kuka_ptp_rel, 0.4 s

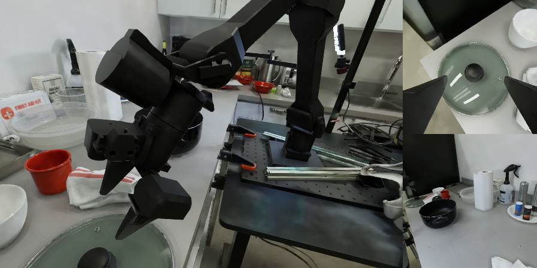R joints 48 115 79 -17 0 0, 336 380 149, 39 45 -80, 75 -66 0, 85. Camera 187 549 380, 17 -87 -46, -97 -23 8

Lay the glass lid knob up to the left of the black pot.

END
